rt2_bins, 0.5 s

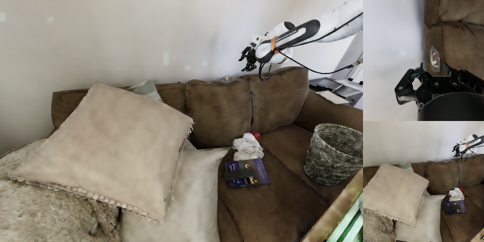R 853 -229 670, 69 -12 -71, -70 13 -71, 68. Camera 149 672 944, 69 -45 -57, -51 -86 6

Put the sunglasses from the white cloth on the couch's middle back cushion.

0 128 128 128 128 128 128 58
